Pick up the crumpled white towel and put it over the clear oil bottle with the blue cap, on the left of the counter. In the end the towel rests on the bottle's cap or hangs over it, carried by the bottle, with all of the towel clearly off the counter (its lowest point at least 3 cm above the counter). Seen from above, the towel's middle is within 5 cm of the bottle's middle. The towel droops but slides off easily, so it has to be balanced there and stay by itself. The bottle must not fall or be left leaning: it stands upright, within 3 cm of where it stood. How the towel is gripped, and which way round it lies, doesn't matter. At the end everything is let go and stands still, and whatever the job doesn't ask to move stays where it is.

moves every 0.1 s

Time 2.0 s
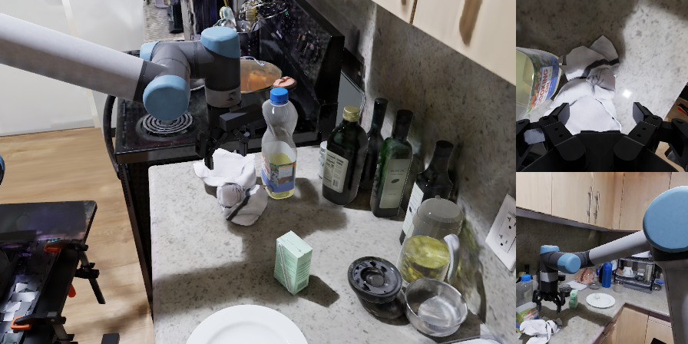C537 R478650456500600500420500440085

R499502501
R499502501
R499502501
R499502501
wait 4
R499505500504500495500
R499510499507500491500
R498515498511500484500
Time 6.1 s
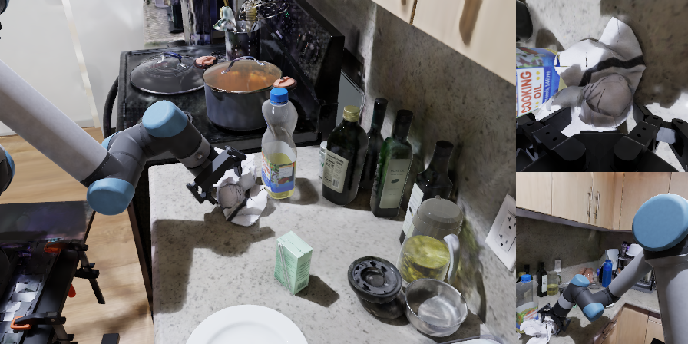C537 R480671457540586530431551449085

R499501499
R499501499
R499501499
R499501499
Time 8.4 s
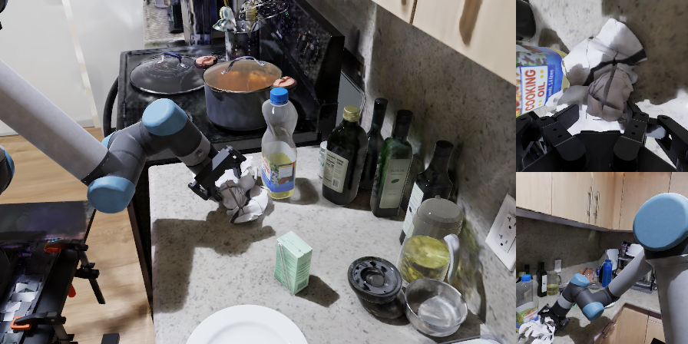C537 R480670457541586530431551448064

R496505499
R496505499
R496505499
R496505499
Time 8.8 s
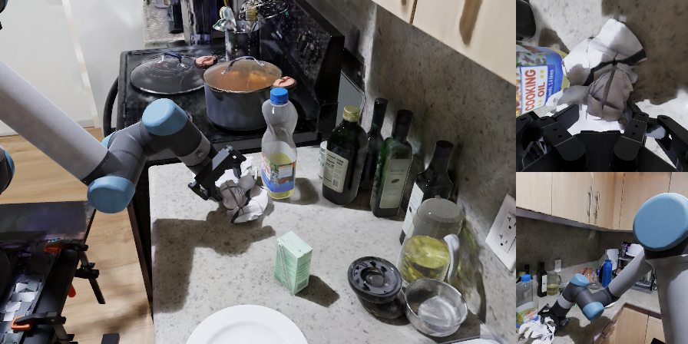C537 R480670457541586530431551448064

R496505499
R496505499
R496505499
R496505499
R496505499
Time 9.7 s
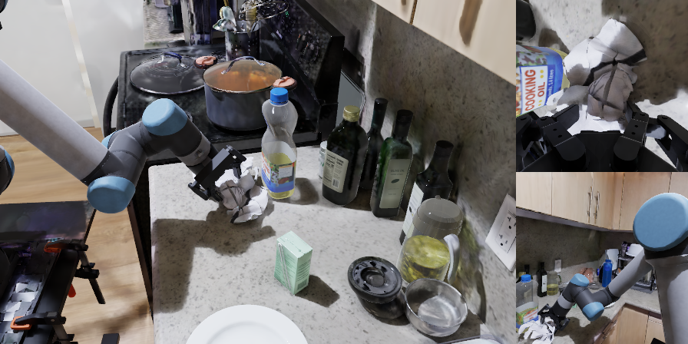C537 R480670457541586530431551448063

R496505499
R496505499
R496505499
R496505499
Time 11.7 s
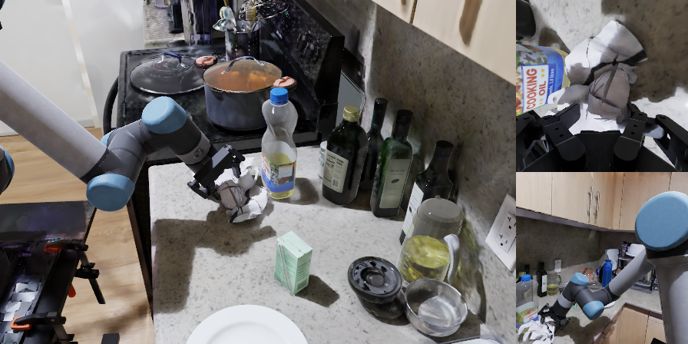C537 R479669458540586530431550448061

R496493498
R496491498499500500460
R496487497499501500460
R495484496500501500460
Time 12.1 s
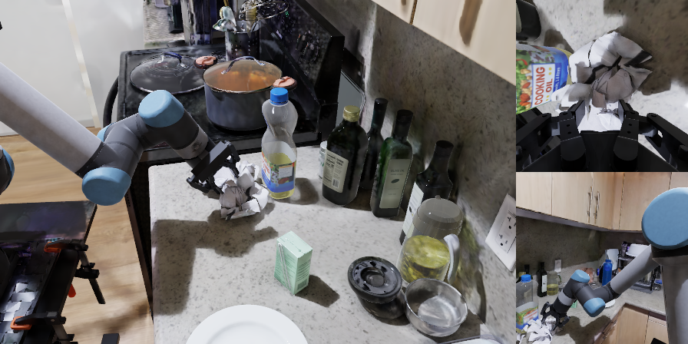C537 R478665457541586530431550448042

R493475496500500501460
R492468495500500501463
R491452494499502502471
R490441493499505503472
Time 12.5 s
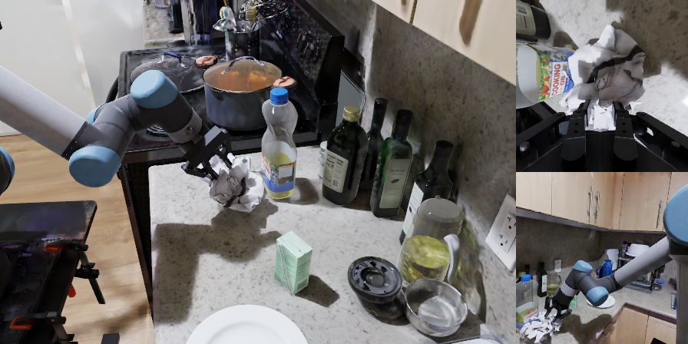C537 R475653456539587529429548449028

R490433497497510506472
R491433501497513508472
R493433510496515510490
R495433515497515510490
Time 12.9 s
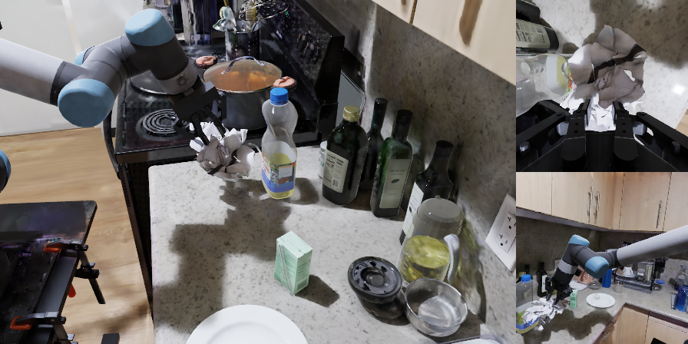C537 R472629457532592520417538460028

R496435522496515510490
R497437524496515510490
R497438527496515510490
R498439527497515510490
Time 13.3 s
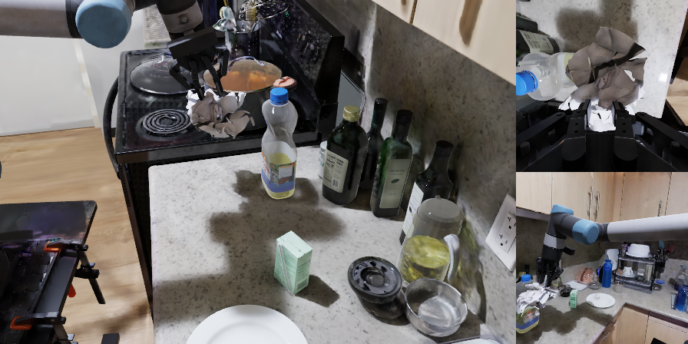C537 R471607466522597510406524475028

R497439527497515510490
R498439526496515510490
R498445524496513509490
R498452521497512508490
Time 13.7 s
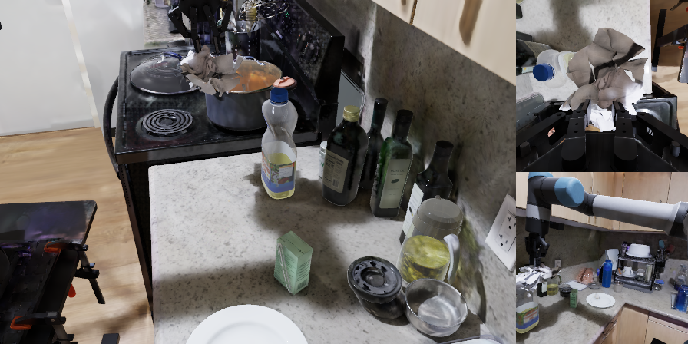C537 R470586476511599503401511492028

R498464516498509506490
R499470513499508505490
R500484507499504503490
R500493503
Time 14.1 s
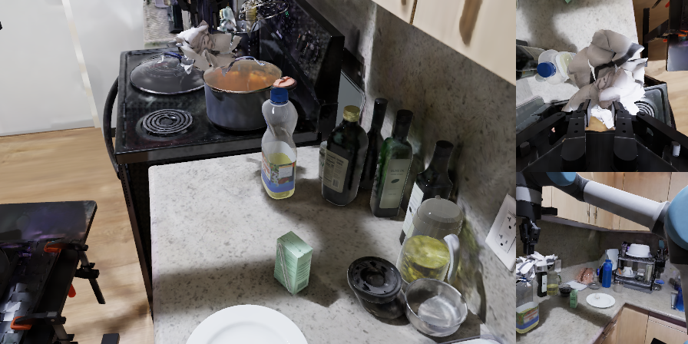C537 R469577480505600501400505500028

hold
hold
hold
hold
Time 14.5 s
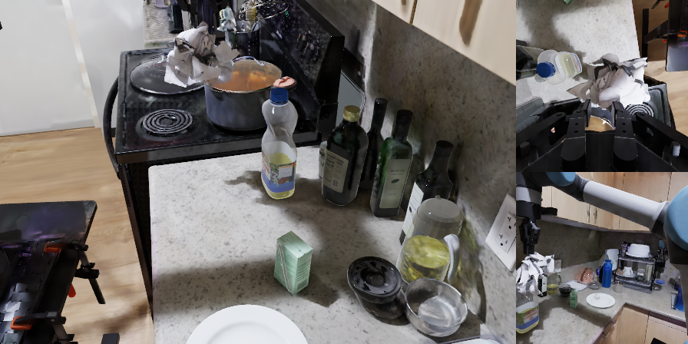C537 R469577480505600500400505500028

hold
hold
hold
hold
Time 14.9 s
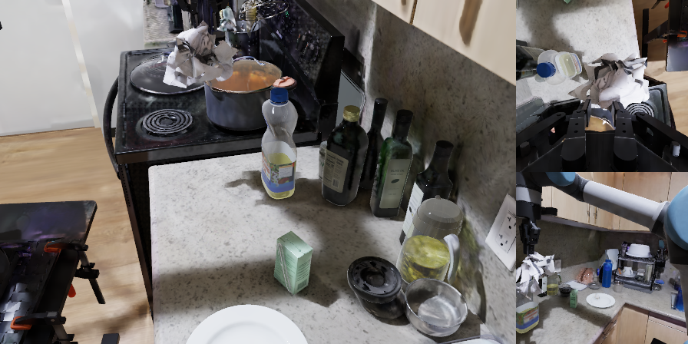C537 R469577480505600500400505500028

hold
hold
hold
hold
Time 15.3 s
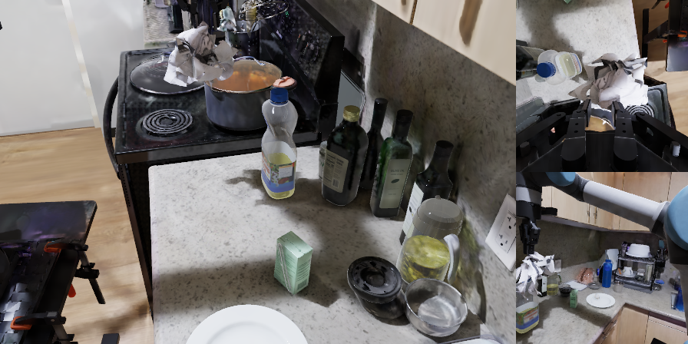C537 R469577480505600500400505500028

hold
hold
hold
hold
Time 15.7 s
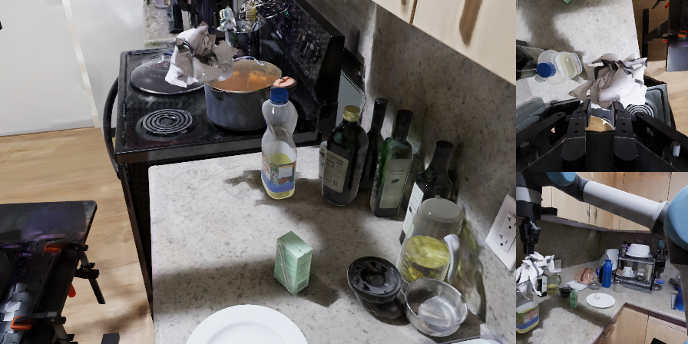C537 R469577480505600500400505500028

hold
hold
hold
hold
R506498499502507498490
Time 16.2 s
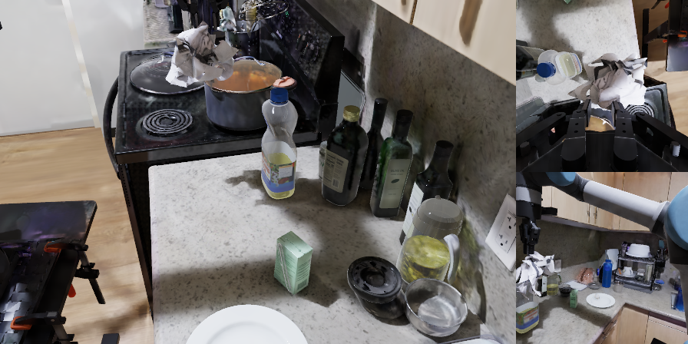C537 R469577480506600500400506500028

R512497497504515497490
R520495495507526495490
R523495494509532494490
R526495493510536493490
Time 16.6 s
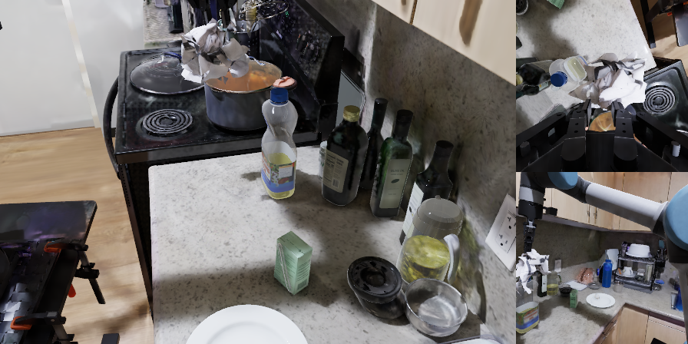C537 R476575479513599506406511532028

R527495493510536493490
R527495492510535494490
R527495492510535494490
R526495492510535494490
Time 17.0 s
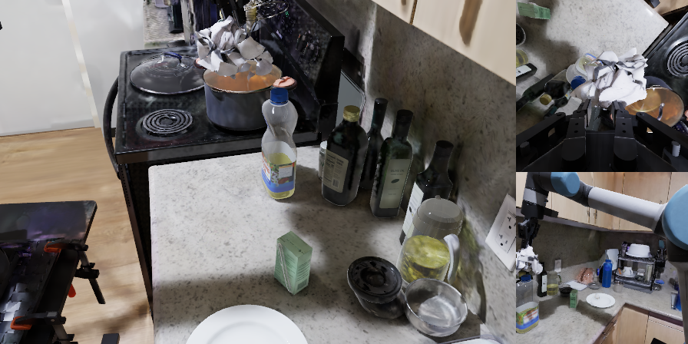C537 R484573477524597510426511566028

R527495492510535493490
R527496492510535494490
R528498492510536494490
R528502493509534494490
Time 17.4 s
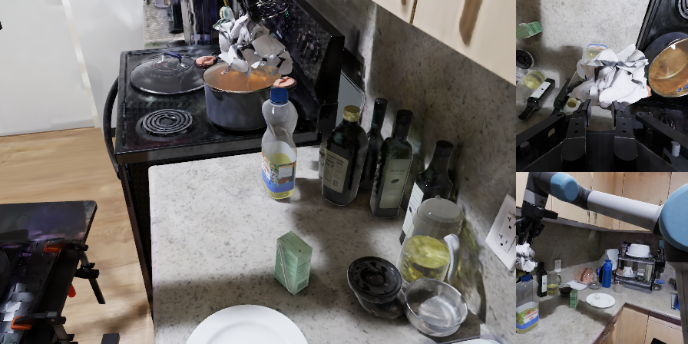C537 R495570474538592508468505595028

R529506494508533494490
R523510497505520497490
R519511499503509500490
R510518500
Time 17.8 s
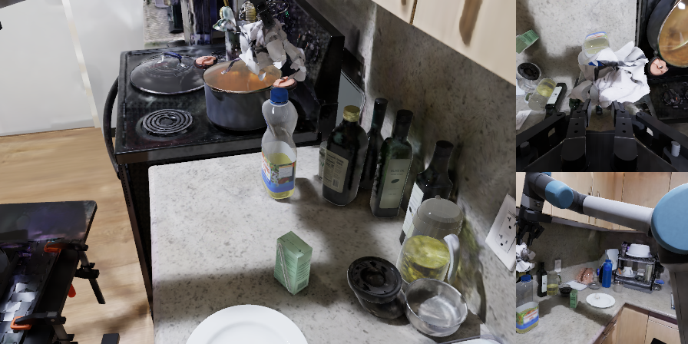C537 R503573473543590504490500600028

R506525500
R502532499
R502531499
R501526499
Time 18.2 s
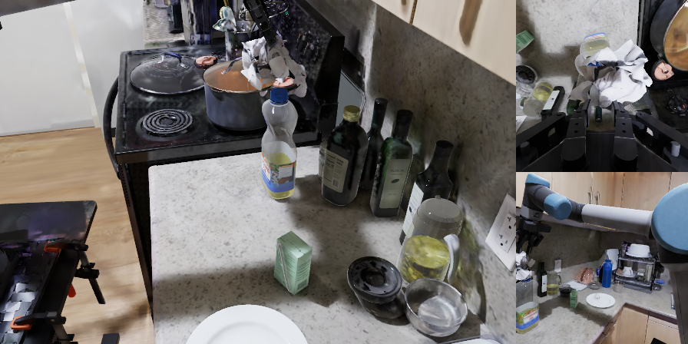C537 R504583474542590504490500600028

R501521499
R500512499
R500506499
R500502499
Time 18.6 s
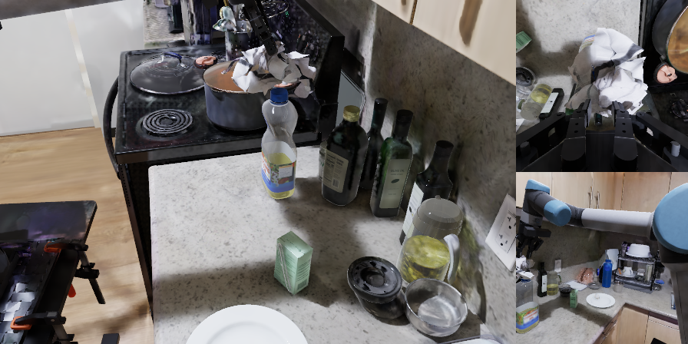C537 R504586474542590505490500600028

R500502499
R500502499
R500502499
hold
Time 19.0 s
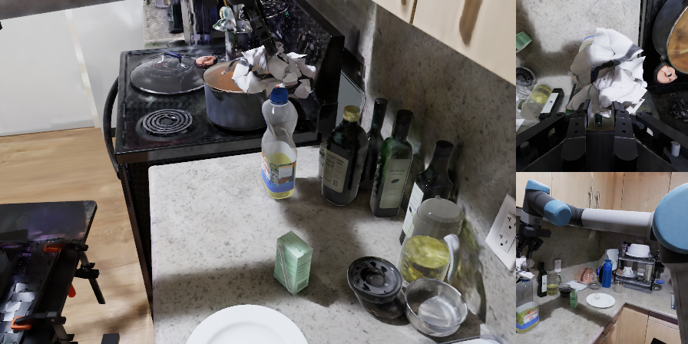C537 R504586474542590504490500600028

hold
hold
hold
hold
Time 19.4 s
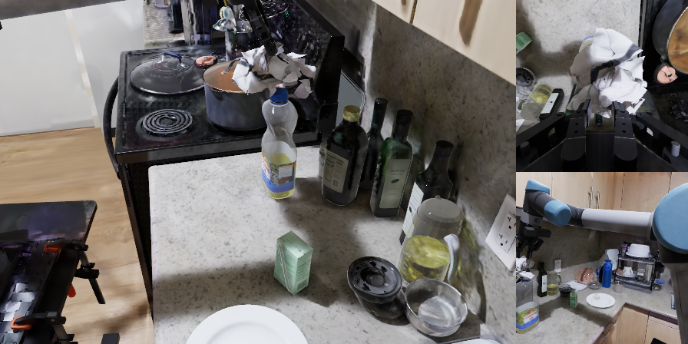C537 R504586473542591504490500600028

hold
hold
hold
hold
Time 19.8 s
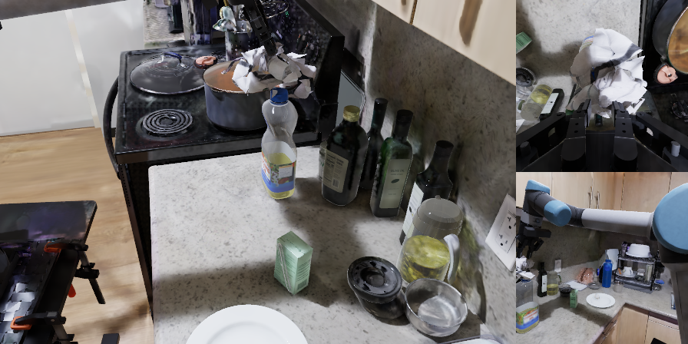C537 R504586473542591504490500600028

hold
hold
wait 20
R501501500
R502502500
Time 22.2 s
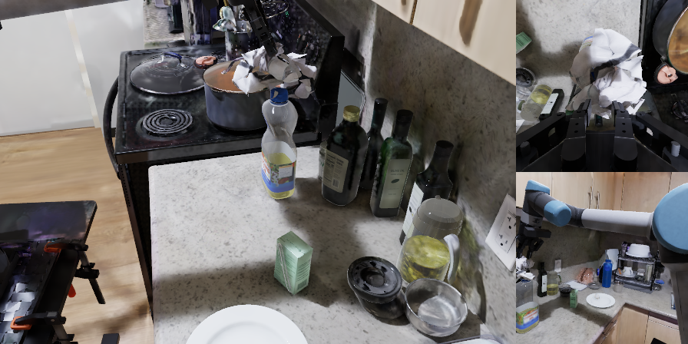C537 R504587473542591504491500600027

R502502500
R502502500
R502502500
R502501500
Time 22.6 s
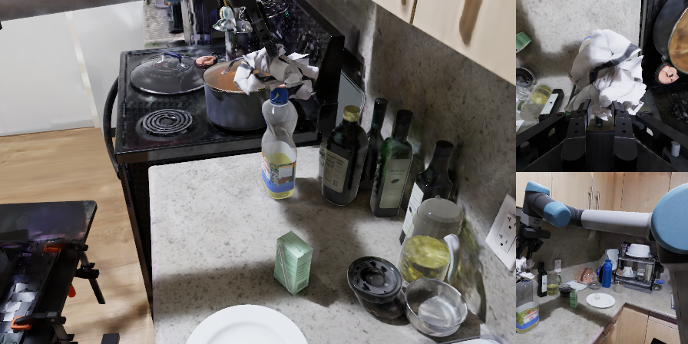C537 R504587473542591504491500600027

R502501500
R502502500
R500500500
R500500500
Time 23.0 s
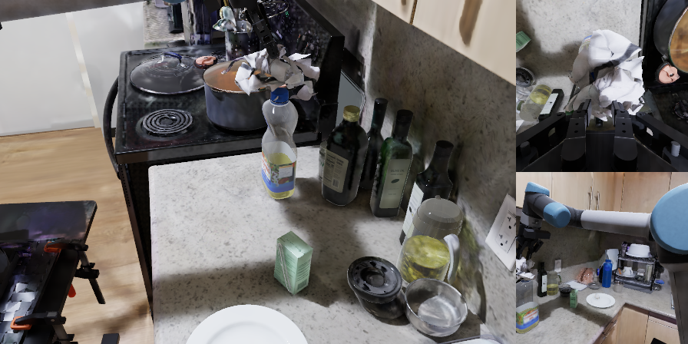C537 R505588473542591504491499600027

R500499500
hold
hold
hold
hold
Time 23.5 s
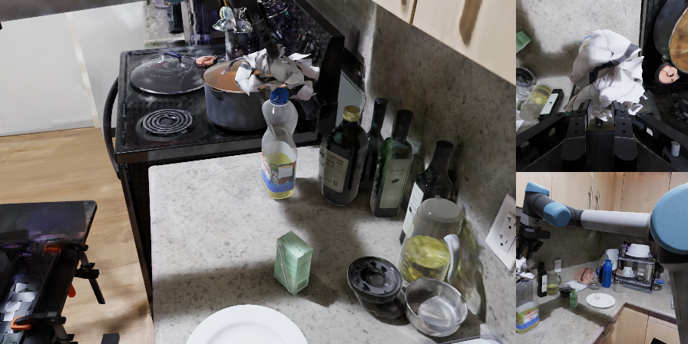C537 R505588473542591504491499600027

R500499500500500500514
R500499500500500500505
R500499500500500500513
R500499500500500500508
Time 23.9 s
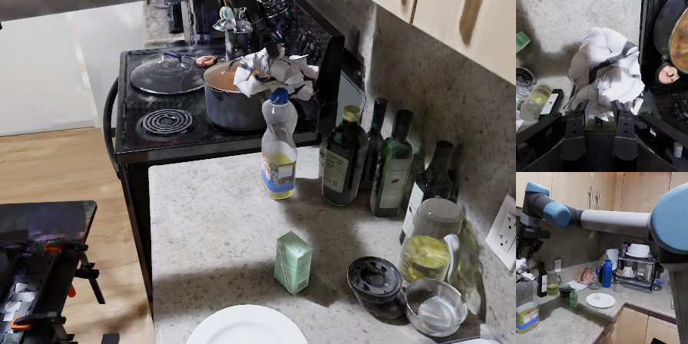C537 R505588473542591504491500600036

R500499500500500500518
R499499500500500500512
R499499500500500500521
R499499500500500500511
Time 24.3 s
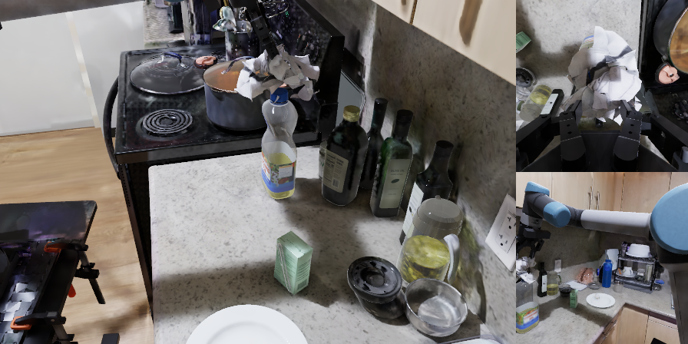C537 R504588473542591504491500600057

R500498500500500500510
hold
hold
hold
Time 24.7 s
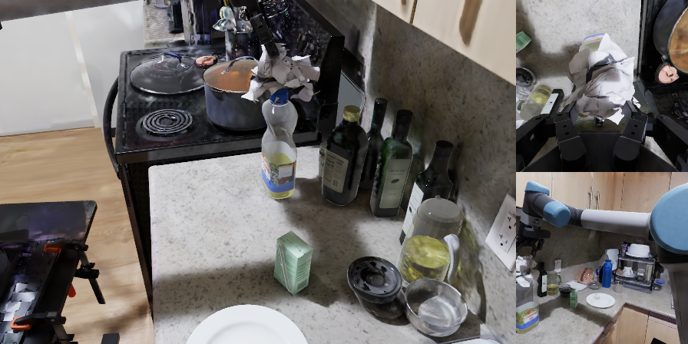C537 R505587473542591504491500600062

hold
hold
hold
hold
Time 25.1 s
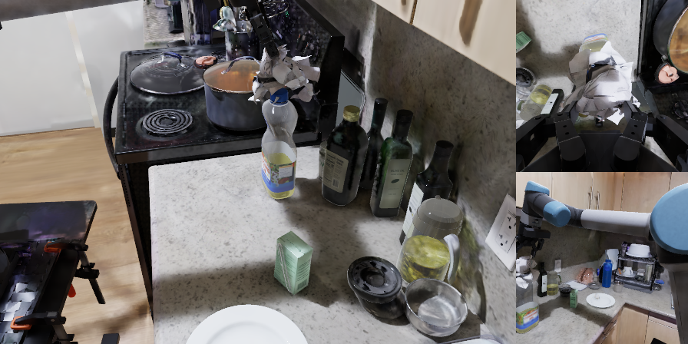C537 R505587473542591504491500600062

hold
hold
hold
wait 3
R500500500500500500505
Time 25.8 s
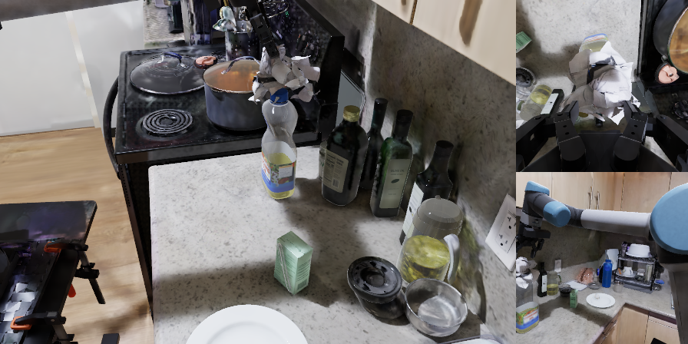C537 R505587473542591504491500600062

R500501500500500500505
R500501500500500500510
R500501500500500500505
R500501500500500500511
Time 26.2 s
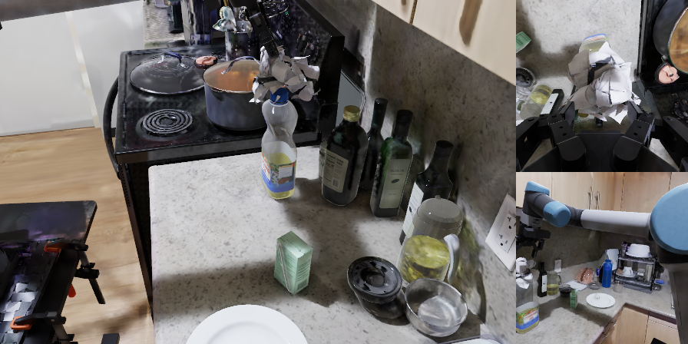C537 R505587473542591504491500600072

R500501500500500500506
R500501500500500500506
hold
hold
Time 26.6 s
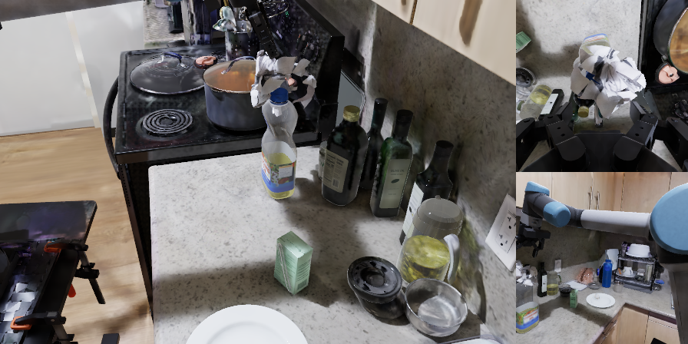C537 R505588473542591504491500600078

hold
hold
hold
hold
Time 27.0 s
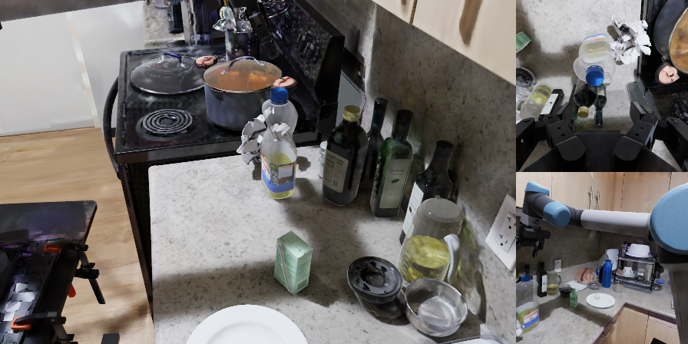C537 R505588473542591504491500600078

hold
hold
hold
hold
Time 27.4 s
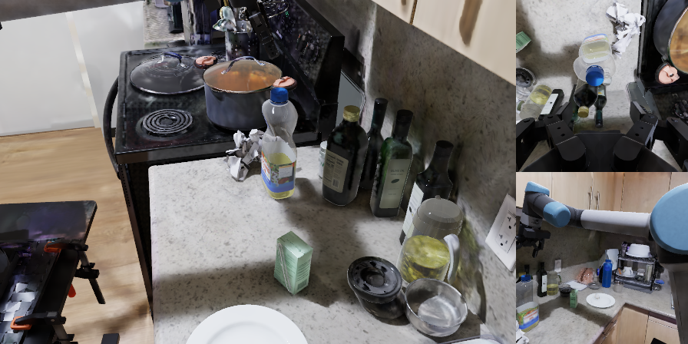C537 R505588473542591504491500600078

hold
hold
hold
hold
